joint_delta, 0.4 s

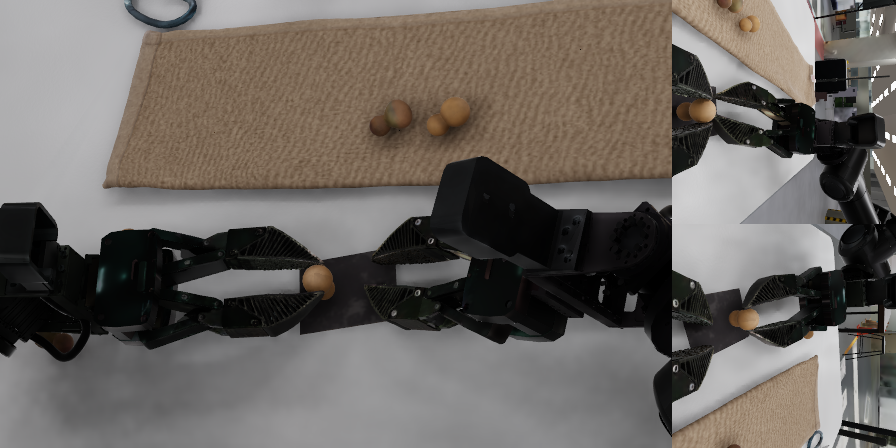R joints -19 -23 46 -80 -10 2 43, 396 89 10, 13 91 -40, 99 -14 0, 20. L joints -43 47 -97 -54 62 -51 -51, 384 139 30, 14 -96 -24, -99 -14 -1, 22. Camera 149 -211 710, 35 41 -84, 14 -91 -39

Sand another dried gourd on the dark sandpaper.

R502499503504503505500499 L501511492475489502499478
